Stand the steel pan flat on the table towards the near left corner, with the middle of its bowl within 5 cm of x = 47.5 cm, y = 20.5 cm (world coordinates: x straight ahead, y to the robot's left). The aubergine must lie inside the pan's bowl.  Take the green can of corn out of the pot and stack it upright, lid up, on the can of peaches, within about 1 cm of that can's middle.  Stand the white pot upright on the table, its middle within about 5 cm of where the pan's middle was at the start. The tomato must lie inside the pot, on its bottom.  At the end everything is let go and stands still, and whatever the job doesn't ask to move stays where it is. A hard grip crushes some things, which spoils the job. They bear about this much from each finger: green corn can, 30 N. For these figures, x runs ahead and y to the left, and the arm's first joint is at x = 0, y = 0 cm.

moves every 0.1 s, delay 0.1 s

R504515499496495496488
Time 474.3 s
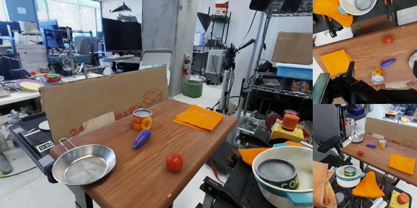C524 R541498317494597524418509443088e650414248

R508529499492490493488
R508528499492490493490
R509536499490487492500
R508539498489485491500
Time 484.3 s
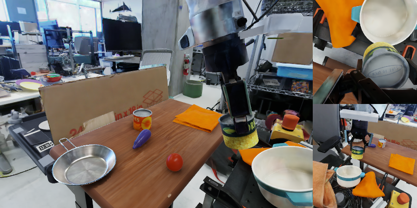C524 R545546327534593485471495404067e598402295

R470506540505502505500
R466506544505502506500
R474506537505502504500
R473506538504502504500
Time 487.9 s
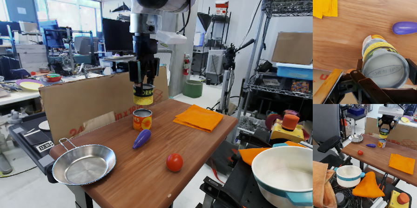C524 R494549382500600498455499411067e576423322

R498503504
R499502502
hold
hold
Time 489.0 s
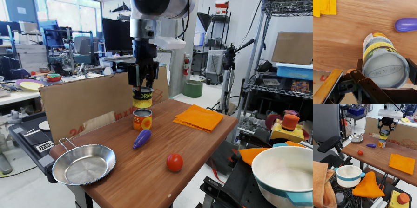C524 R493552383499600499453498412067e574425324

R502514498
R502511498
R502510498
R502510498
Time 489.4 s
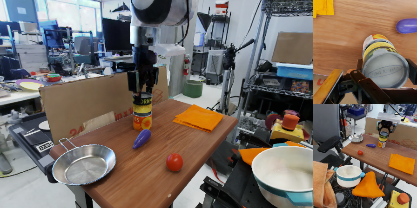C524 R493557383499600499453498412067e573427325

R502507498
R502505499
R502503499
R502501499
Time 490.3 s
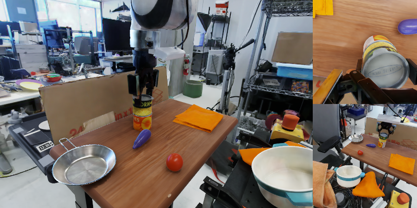C524 R493559383499600499454499411073e573428325

R501501498
R501500498
hold
R502499501
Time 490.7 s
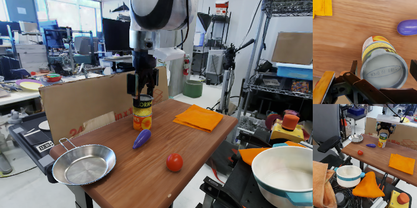C524 R493559382500600499454499411081e572428325

R502499501
R502499501
hold
hold
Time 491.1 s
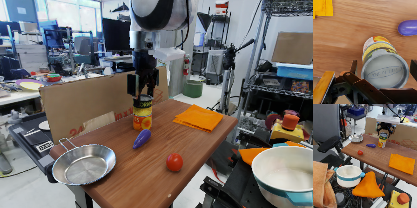C524 R493559383500600500453500411081e572428325

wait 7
R501474500
R501450500
R507451486
R515461469
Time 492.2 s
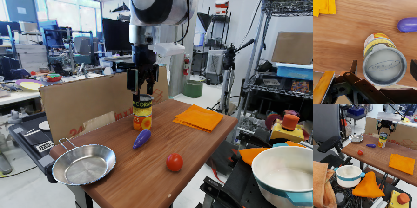C524 R492553384499600501454501411081e574425323

R521478454
R519493459497500499500
R519502458497500500500
R518507460
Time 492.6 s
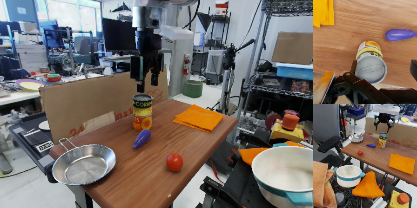C524 R497545375501600501454501411081e579417317

R518510456
R514507462
R514507460
R514507460
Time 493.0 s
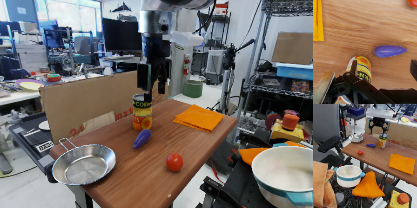C524 R502549364501600500454501411081e582414313

R516509457
R513507464499500501500
R513509463499500501483
R513511463499500501483
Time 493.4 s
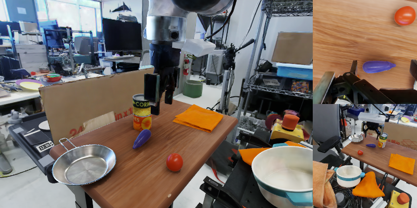C524 R507553353501600500455500411080e584411309

R513513462500500501485
R511511467500500501495
R508511472
R506511478
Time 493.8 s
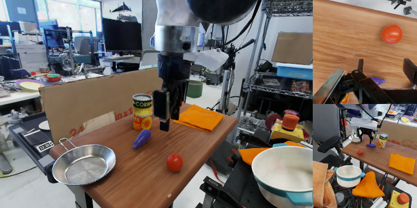C524 R512557342501600499455500411064e585410306

R504510483
R502510486
R500508489
R498507492
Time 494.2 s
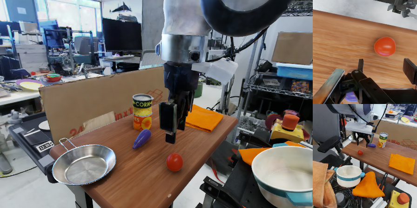C524 R515561336500600500455500411064e585410305

R497507493
R496507494
R496507495
R496508495
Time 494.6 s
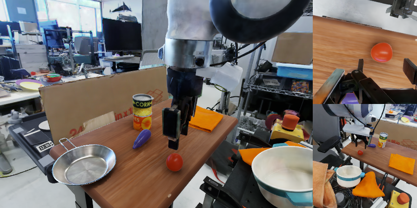C524 R517563334500600500455500411064e584410305

R495507497
R494506499
R493505501
R492504502
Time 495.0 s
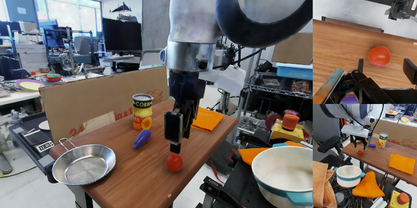C524 R517564332500600500455500411064e584410305

R493503502
R493503502
R494502502
R496501502
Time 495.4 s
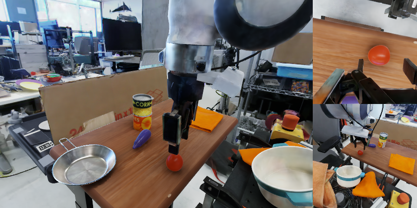C524 R516564332500600500455500411064e583410305

R498500501
hold
hold
R502499499
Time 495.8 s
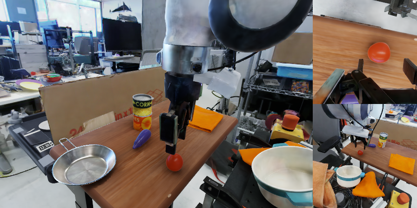C524 R515565333499600500455500411064e582411306

R502499499
R502499499
R502499499
R502499499
R502499499
R502499499
R502509499
R502518499
R502524500
R500522501
R497521503
R495518504
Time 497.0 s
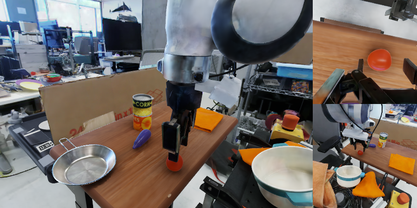C524 R517569332501600499455500411064e580413308

R494517505
R494516505
R494515505
R494515504
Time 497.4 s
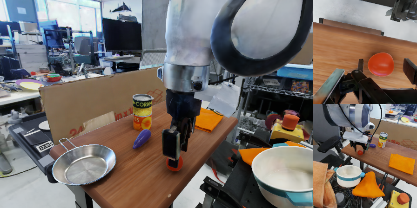C524 R517573332501600499455500411064e577415309

R494514504
R494512504
R494509505
R494507505
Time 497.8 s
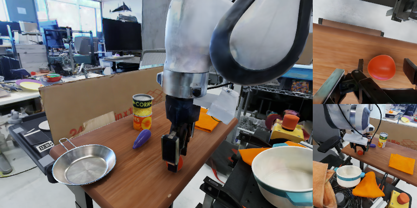C524 R517576332501600499455500411064e575417310

R495505505
R495504505
R495504505
R495504504
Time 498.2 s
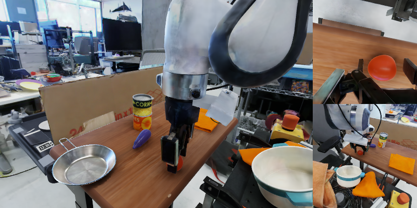C524 R517577332501600499455500411064e575417311

R496504503501500501460
R498503502500500501460
R499502501500500500460
R499500501500500500460
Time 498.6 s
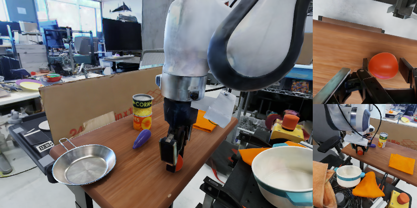C524 R516578333500600500455500411047e574418311

R500499501500500500460
R501499500500500500463
R501500500500500500463
R501500499500500500463
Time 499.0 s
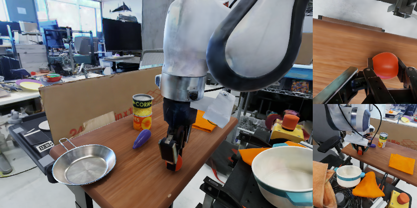C524 R515578333500600500455500411037e574418311

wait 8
R501475500
R501450500
R515445494500506496490
R531446488499511492490
R537459485499512491490
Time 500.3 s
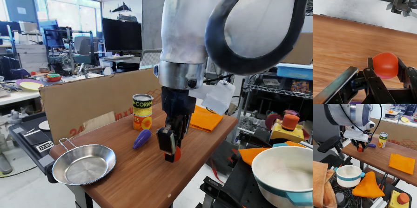C524 R515570334501600501453501412037e578414308

R544470480499515490490
R547477477498517489490
R542482478498516490490
R543482478498516489490
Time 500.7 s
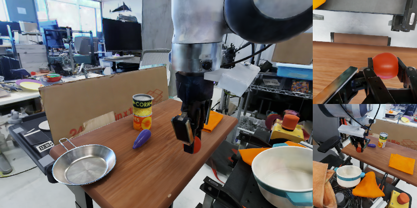C524 R526563330510599500442506419037e586408302

R544481477499517488490
R540482479499516490490
R541481478499517490490
R544481477499518489490
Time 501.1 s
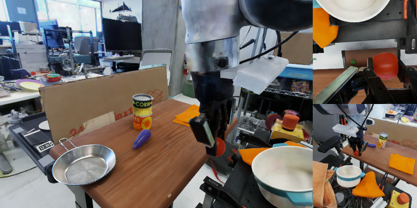C524 R537560325521598498431513429037e591405298

R540483480499516490490
R541484479499516490490
R543485477499517490490
R539486478499516491490
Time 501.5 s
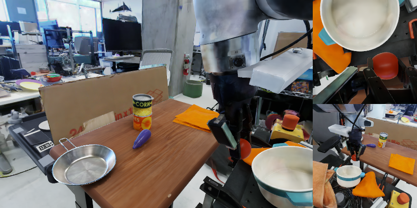C524 R548558321531595495423522440037e596403295

R541491478499517490490
R542495478499518490490
R537498480498516491490
R529506484498511494490
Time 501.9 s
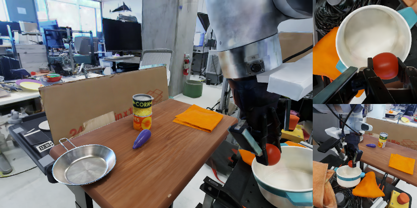C524 R560558316539592490417530453037e598402294

R521510488498507497490
R515514490498504498490
R510516493498503500490
R508516495
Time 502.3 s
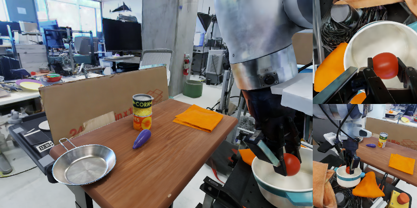C524 R567561313542590487416534458037e598402294

R506514497
R506512498
R505510499
R505509500
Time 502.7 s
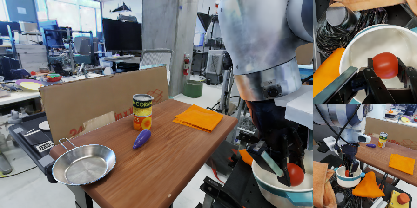C524 R568565311542590486415533459037e595404296

R505509500
R505507501
R504505501
R503502502
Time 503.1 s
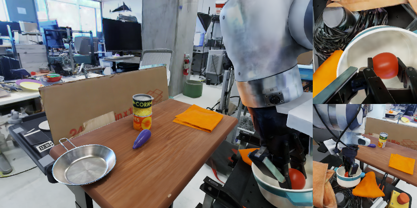C524 R569567311542590486415533459037e593404298

R502501503
R501500503
R501500503500501500514
R501500502500500500511
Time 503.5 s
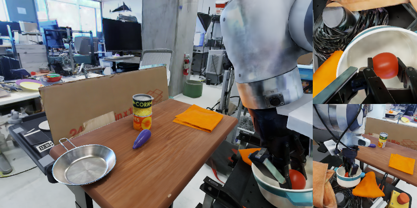C524 R570568311542590485415533459037e593405298

R500500501500500500511
R500500499500500500506
hold
hold
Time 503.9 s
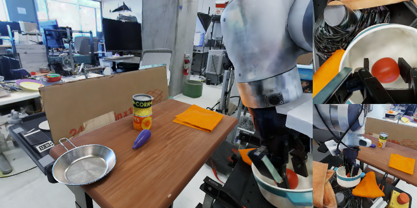C524 R570568312542590485415533460049e593405298

hold
hold
hold
hold
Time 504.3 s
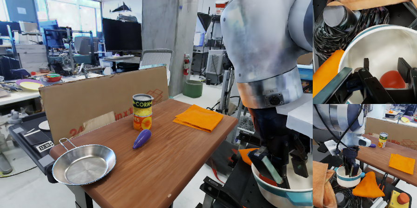C524 R570568311542590485415533459049e593404298

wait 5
R489478504
R479456507
R467457515501504502500
R458463521503508504500
R456476523503511505500
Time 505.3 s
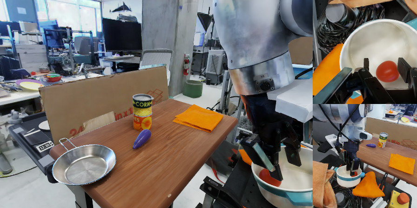C524 R564561314540590487414533462049e596403296

R468487517501510503500
R468495516501511503500
R465500518501513503500
R459503521502514504500
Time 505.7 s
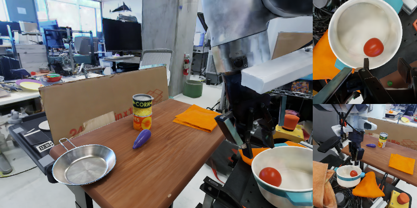C524 R554557321534593488409529472049e597403295

R464505518501512503500
R462507520502512504516
R460508521502513504516
R456508524503514505514
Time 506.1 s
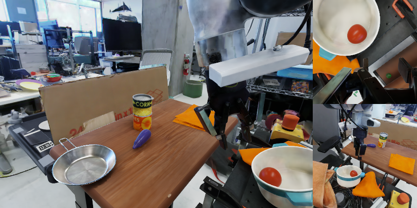C524 R544557327529595488405526483055e594405299

R463507520501512504500
R462507521502512505500
R460508522502513505500
R456508525503514506500
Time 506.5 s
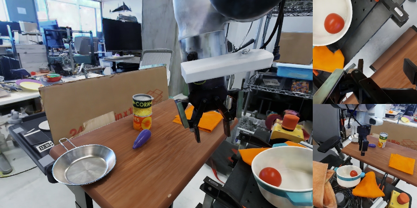C524 R534559333522597489403522496064e589407303

R463507520502511504500
R462508521502512504500
R460509522502513504500
R455509525503514505500
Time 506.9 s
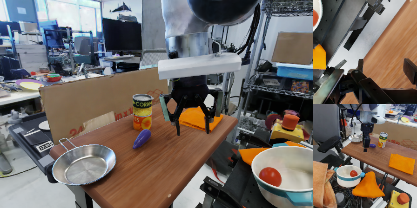C524 R524560340516598491402517508064e585410306

R462508520502511504500
R461509520502511504500
R459510521503512505500
R456510523503513505500
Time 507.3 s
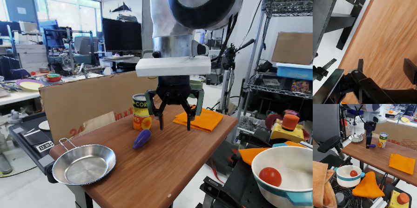C524 R514561346510599494403511520064e580413309

R462509519503511504500
R465509517502510503500
R468508514502509503500
R471507513502508503500
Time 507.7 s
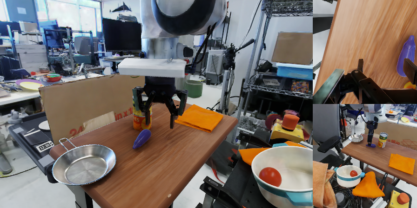C524 R505563352505600497405505531064e576417312

R474507511502507502500
R478506509501505502500
R481506507501504501500
R484505506500504501500
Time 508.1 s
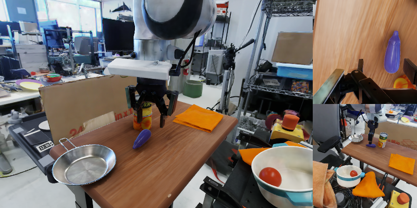C524 R499564356502600499407502537064e573420313

R485505506500504501500
R485504505500504501500
R485504505501503501500
R487504503
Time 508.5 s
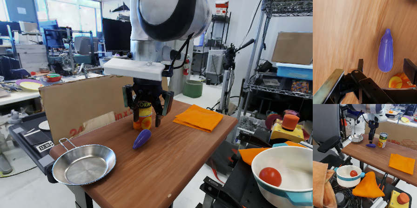C524 R496564358500600500408501540064e572421314

R490504501
R492504500
R494503500
R495503500
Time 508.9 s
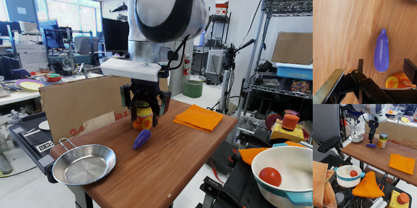C524 R494565359500600500409500541064e571422314

R495502499
R496502499
R498501499
hold
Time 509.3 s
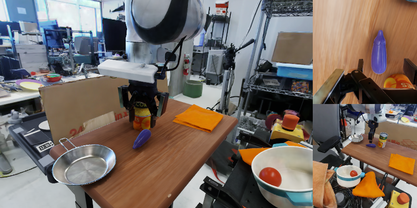C524 R493565358500600501409500542064e569423313

R502499500
R503499500
R502499500
R502499499
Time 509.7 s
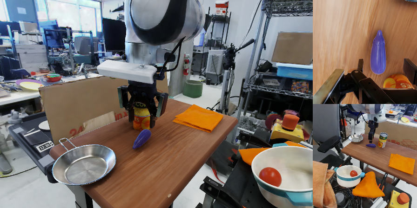C524 R493566359500600501409500542064e569423313

R502499499
R502499499
R502499499
R501499499
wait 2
